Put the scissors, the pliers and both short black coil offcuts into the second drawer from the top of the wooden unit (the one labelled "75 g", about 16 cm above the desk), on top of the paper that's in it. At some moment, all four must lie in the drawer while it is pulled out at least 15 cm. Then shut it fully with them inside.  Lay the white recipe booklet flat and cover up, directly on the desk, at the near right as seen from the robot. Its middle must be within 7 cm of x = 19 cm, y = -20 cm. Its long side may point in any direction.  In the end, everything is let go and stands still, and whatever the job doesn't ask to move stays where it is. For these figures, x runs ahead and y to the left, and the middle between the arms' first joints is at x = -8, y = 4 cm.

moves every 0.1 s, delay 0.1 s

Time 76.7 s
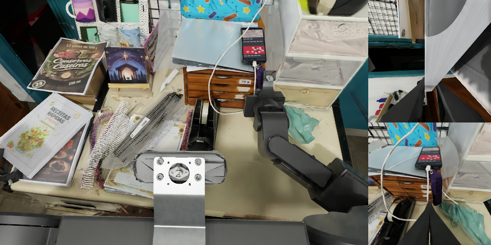C558 R552652371503543590600500497000e607644284 L335696346509514599503599486020e377644259

R540470470496500500500 L497507466500494502481
R530478474496500499500 L501507465500494501490
R522484479497500499500 L502506465499493500490
R509494487 L503505463499493500490
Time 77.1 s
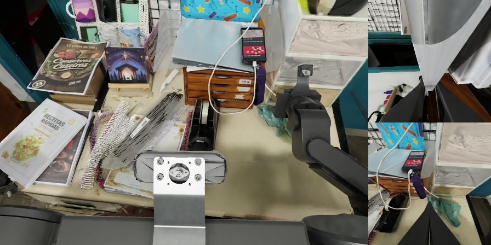C558 R567641362504549587600500495000e620633276 L334697336501511599501599489019e378645248

R503500492 L503504464499494501490
R499506494 L503504468499494501490
R498505494 L502503471499494500490
R498506494 L500503480499496499490
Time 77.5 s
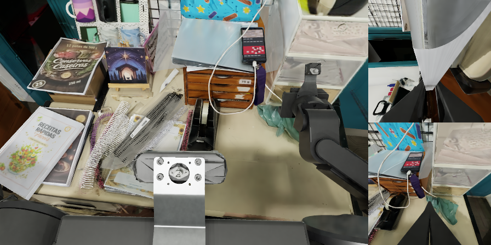C558 R568639361504548587600500495000e622630274 L335697325492511599501599489019e380644236

R498505494 L499502489
R499504496 L498502495
R500502498 L498502495
L497503494
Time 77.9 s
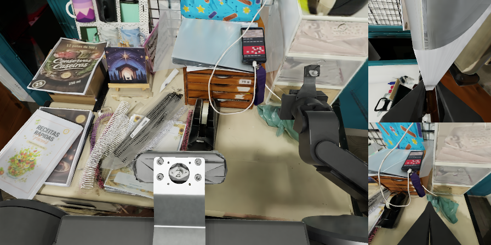C558 R568640359504549587600500496000e622631274 L335698322491511599501599489019e380644233

L497503494
L498502495
L498502495
L498502496
L499502498
L499502498
L499502498
L499502498
L499502498
L499502498
L499502498
L499502498
L499502499
hold
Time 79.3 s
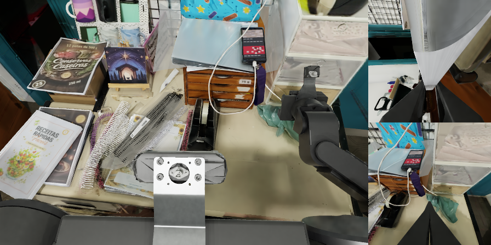C558 R568640359504550587600500496000e622630273 L335698321490512599502599488019e380644232

hold
hold
hold
L501499501500501501532
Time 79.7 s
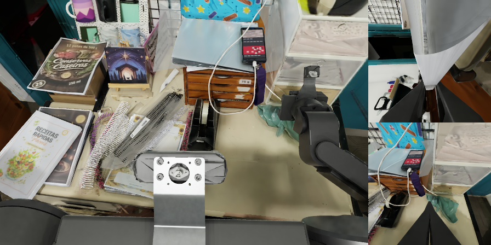C558 R568640359504550587600500496000e622630273 L334698321490512599502599488020e380644232

L501499501500501501532
L505498495498502500527
L510495494498503500508
L516494490496505500500
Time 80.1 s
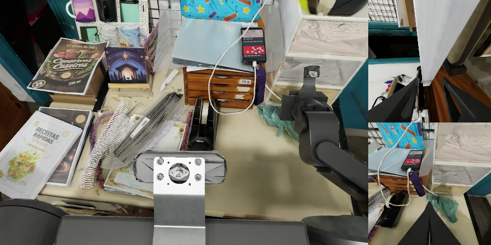C558 R568640359504550587600500496000e622630273 L334701317489517598503599484049e380643230

L518491492497506500500
L530488498499508501500
L537488504501508501500
L531488510503507501500
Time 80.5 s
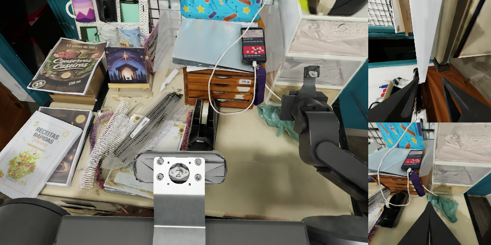C558 R568640359504550587600500496000e622630273 L340701310492524597502597476049e380638222

L533491509503506500500
L539494506502506500500
L535495505501507499500
L533495506502506499500
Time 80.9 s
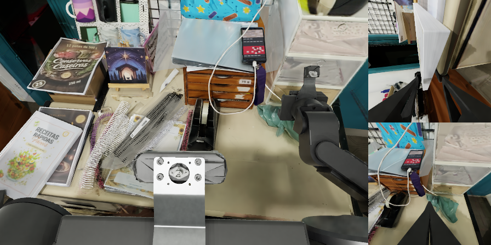C558 R568640359504550587600500496000e622630273 L350701309497524597500597476049e381637217

L529492508503505500500
L530493507502505499500
L527495506502504500500
L523493508502503500500
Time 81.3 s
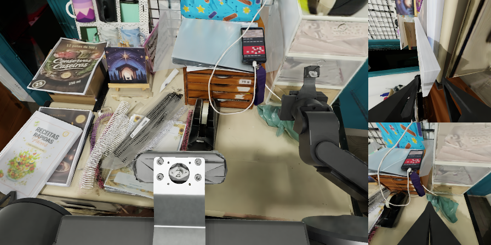C558 R568640359504550587600500496000e622630273 L358701309500524597500597476049e383636214

L521493508502503499500
L519493507502503500500
L516494507502503500500
L516495507503503499500
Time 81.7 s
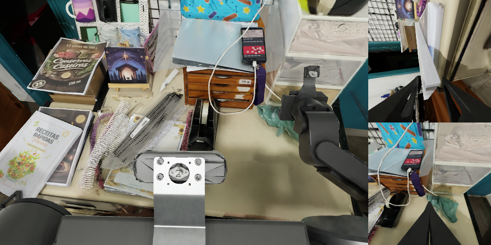C558 R568640359504550587600500496000e622630273 L362700309501524597499597476049e383636212

L516495507502502499500
L517495507
L517493508503503500500
L513493507503503500500
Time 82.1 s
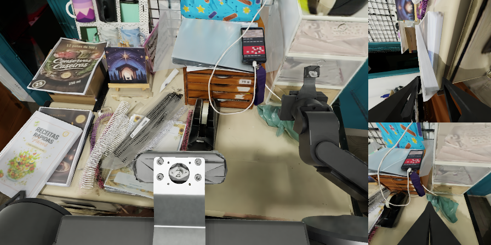C558 R568640359504550587600500496000e622630273 L365700309501524597500597476049e384636211

L510494506502502500500
L508494507502502500500
L508494507502503500500
L508494507502503500500
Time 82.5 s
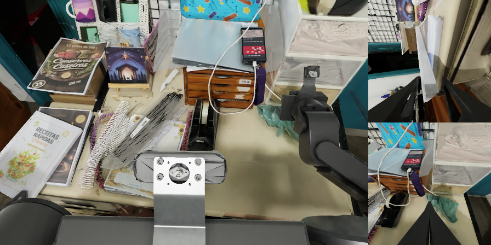C558 R568640359504550587600500496000e622630273 L366700309501524597499597476049e385636211

L507494506502502500500
L506494506
L503496504
L502498503
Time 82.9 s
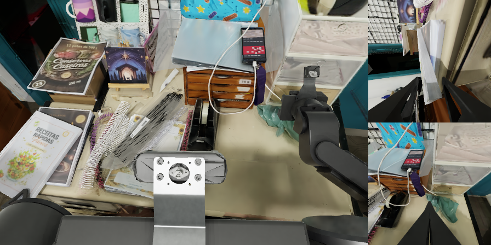C558 R568640359504550587600500496000e622630273 L368699310502523597499597477049e385636211

L501499502
L500499502
hold
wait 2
L500499500500500500460
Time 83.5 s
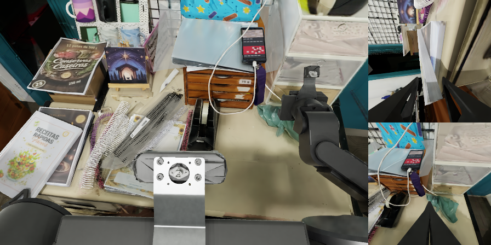C558 R568640359504550587600500496000e622630273 L368699310502523597499597477049e385636211

L500499500500500500460
L500498501503500500463
L499498501506500500475
L498500500507500500476
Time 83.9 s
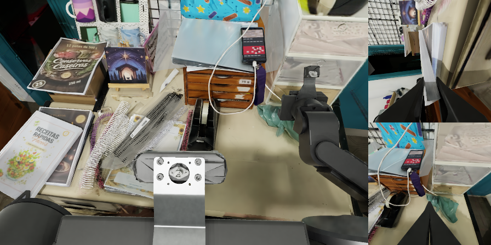C558 R568640359504550587600500496000e622630273 L369698310504520598498598480024e385637211

L497502500507498499478
L496497499507498499479
L496493498507498499480
L496488495507498499482
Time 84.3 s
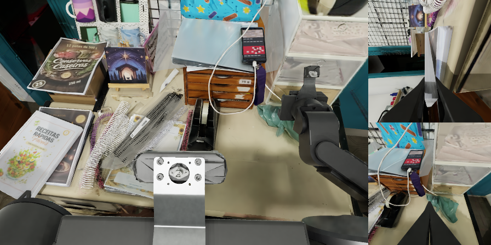C558 R568640359504550587600500496000e622630273 L370696310505510599499600490019e388641212

L495482493509498499482
L495477492509498500483
L495473491508498501490
L494474496508498502490
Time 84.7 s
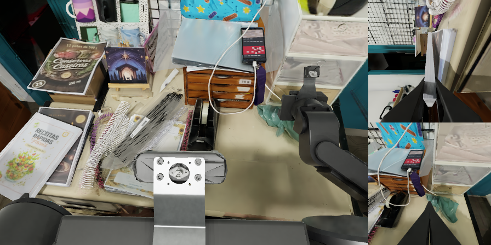C558 R568640359504550587600500496000e622630273 L370694307505504600502600496018e390641210

L495477504507499502490
L496480509507499501490
L496480509507499501490
L496480509507499502490
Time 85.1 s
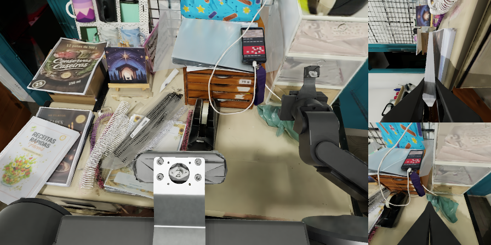C558 R568640359504550587600500496000e622630273 L370693304504504600502600496018e390640208

L496480510506499502490
L497484509505500501490
L499489507504501501490
L498494504
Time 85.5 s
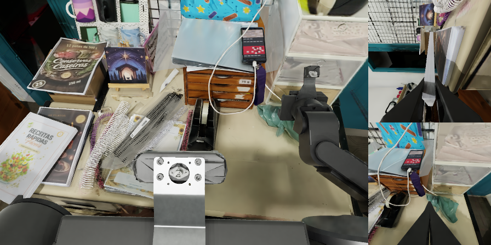C558 R568640359504550587600500496000e622630273 L369690305503499600501600501019e390640208

L498497503
L498498501
L499499501
L499499501
L501489496
L503479490501500500490
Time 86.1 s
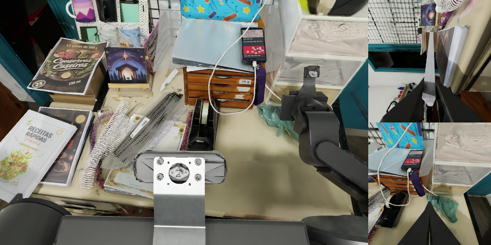C558 R568640359504550587600500496000e622630273 L369689306503498600501600502019e390639207

L511467482502502500490
L517464476502503500490
L537473480501508500490
L553480487500513500490
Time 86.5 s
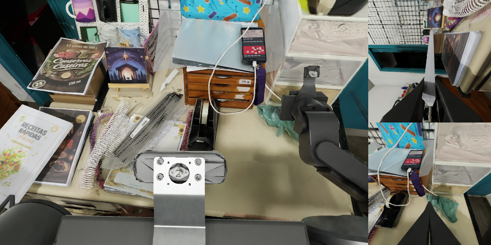C558 R568640359504550587600500496000e622630273 L372677301505494600500600506019e390632201

L567490494500516499490
L572496494499517497490
L571500493499517497490
L570500493498516497490
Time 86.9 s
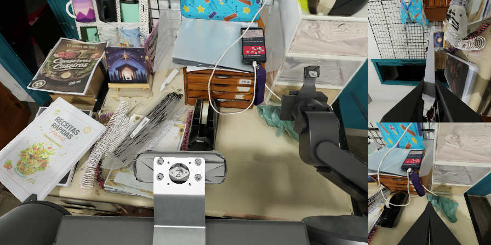C558 R568640359504550587600500496000e622630273 L392672301524493597499600507019e390628197

L570499493498516497490
L571499492498516497490
L571497493499516497490
L571496494499516496490
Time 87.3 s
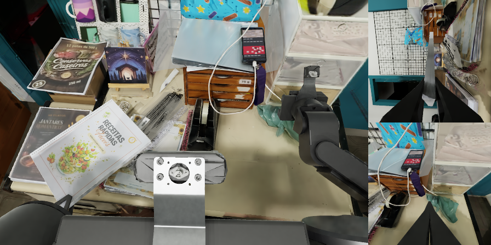C558 R568640359504550587600500496000e622630273 L420671299549496587500600505019e391630197

L572494496500515496490
L573492499501514496490
L573491498502513495490
L573492497501512495490
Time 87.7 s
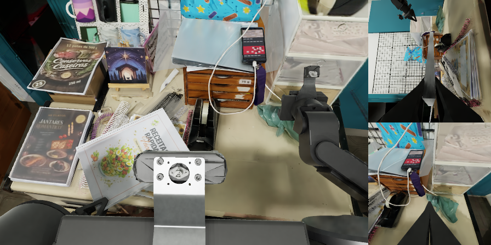C558 R568640359504550587600500496000e622630273 L445672297567498574499600503019e393634199

L572493496500511495490
L573493496501510495490
L574493495501510494490
L575493495500509494490
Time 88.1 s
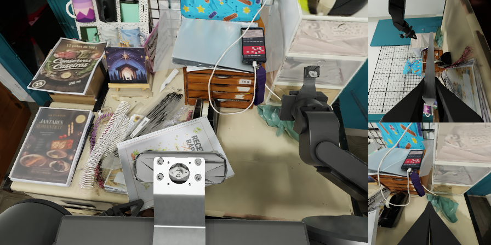C558 R568640359504550587600500496000e622630273 L470673295578499563499600503019e400644202

L574493494500509494490
L575492493500508493490
L575493493501508494490
L576496493499508494490
